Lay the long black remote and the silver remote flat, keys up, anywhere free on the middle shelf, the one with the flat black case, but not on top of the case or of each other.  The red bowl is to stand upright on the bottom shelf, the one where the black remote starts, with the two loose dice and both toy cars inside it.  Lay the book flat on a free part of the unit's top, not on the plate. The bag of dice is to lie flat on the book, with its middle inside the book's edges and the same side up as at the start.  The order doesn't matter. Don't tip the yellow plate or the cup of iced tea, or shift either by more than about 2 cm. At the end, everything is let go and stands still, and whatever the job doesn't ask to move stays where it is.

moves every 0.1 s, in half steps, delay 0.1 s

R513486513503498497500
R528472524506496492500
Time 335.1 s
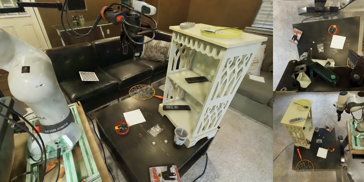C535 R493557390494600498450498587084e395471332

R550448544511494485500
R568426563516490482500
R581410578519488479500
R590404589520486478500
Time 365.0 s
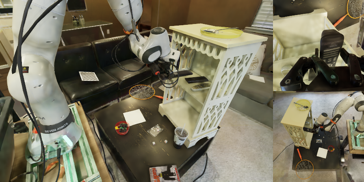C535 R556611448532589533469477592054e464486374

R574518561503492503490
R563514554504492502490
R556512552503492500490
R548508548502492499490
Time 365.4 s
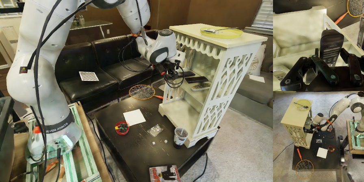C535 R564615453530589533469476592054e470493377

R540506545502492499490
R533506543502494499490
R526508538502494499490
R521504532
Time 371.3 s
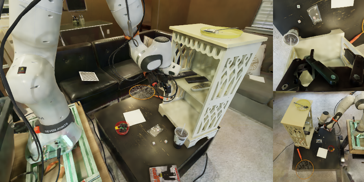C535 R544626421517597518476487596074e463484369

R498570476496504501500
R498574476494504502500
R494584471493504504500
R502568480496504501500
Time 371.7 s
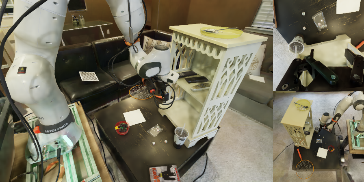C535 R541635415513598514479489597074e467487370

R502574480496504501500
R499580480496504501500
R498590476494504502500
R504574483
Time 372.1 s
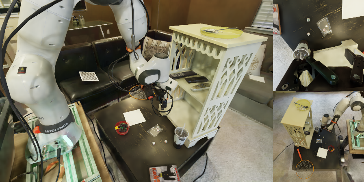C535 R538644409510599510481492598074e471491372

R504580483496504501500
R506584485496504501500
R507594484496504501500
R514580491
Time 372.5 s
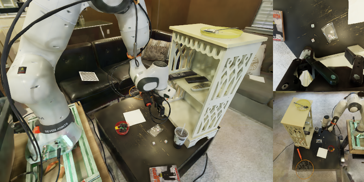C535 R534654404507600507483494598074e475496373

R514588491497502500500
R514594491497502500500
R513604487497504503500
R515586493
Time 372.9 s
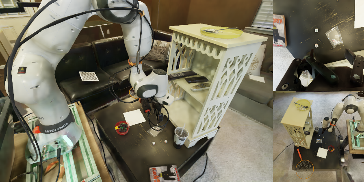C535 R532664400504600504484497599074e480503375

R516592494
R516598494499502498500
R513608494497502500500
R514592498
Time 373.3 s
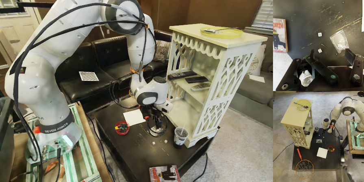C535 R531675397501600502485498599074e484511377

R517598502
R517604502500502497500
R516610500
R515594503
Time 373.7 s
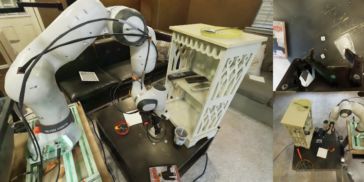C535 R530686394499600500486500599074e488520378

R517590504500502497500
R518584509
R519578510
R516572510
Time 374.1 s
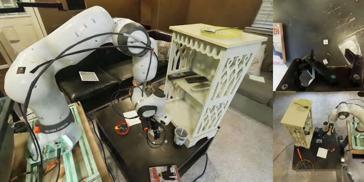C535 R530696393499600499486501599074e491529379

R513562510
R513556510
R515550511
R515546511
